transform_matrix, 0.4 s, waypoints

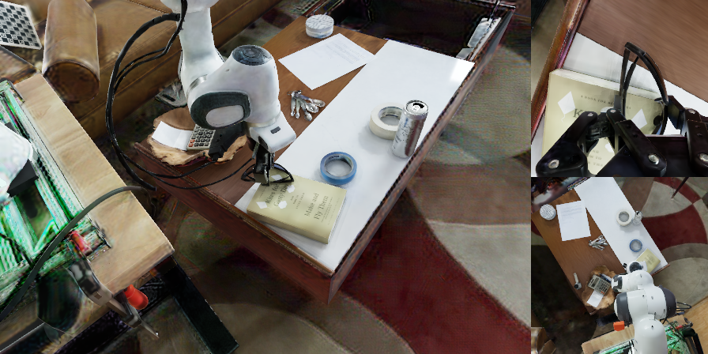R 444 -127 43, -2 1 -100, 78 62 -1, 55. Camera 153 -582 725, 32 52 -79, 77 -63 -10
matrix: -0.624 0.781 -0.017 0.444 0.781 0.624 0.013 -0.127 0.021 -0.005 -1.000 0.043; gripper: 0.055

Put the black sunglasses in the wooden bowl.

matrix: -0.633 0.774 0.000 0.443 0.774 0.633 0.003 -0.113 0.002 0.002 -1.000 0.103; gripper: 0.040
